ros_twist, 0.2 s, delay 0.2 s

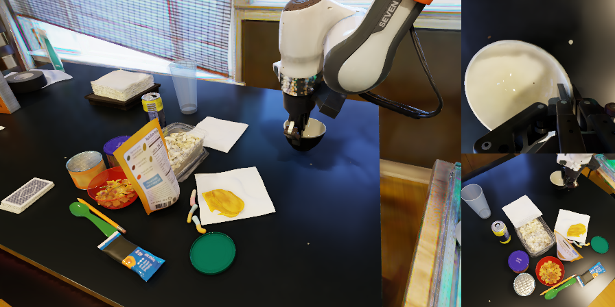R 432 -78 69, 1 -22 -98, -8 97 -22, 6. Camera 225 501 463, 48 -65 -59, -82 -58 -3

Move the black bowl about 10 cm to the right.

twist: {linear: {x: 0.000, y: -0.002, z: -0.001}, angular: {x: 0.00, y: 0.00, z: 0.00}}
gripper: {position: 0.000}
